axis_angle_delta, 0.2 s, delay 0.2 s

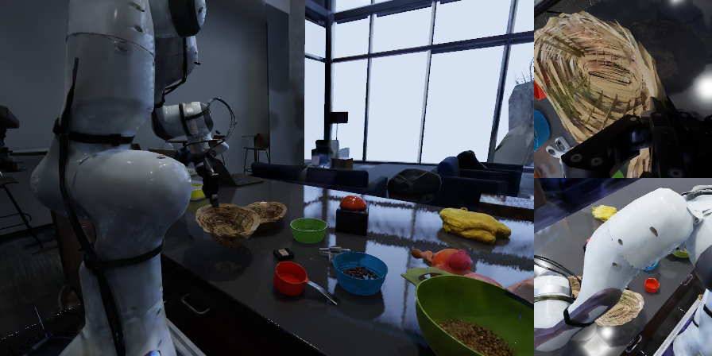R 357 225 121, -21 -51 -83, 28 78 -55, 6. Camera -133 -422 370, 74 64 -21, 65 -76 -2

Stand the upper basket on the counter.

position: -2.9 -1.4 -2.9; rotation: -0.32 -0.01 0.95 8.3; gripper: 0.0
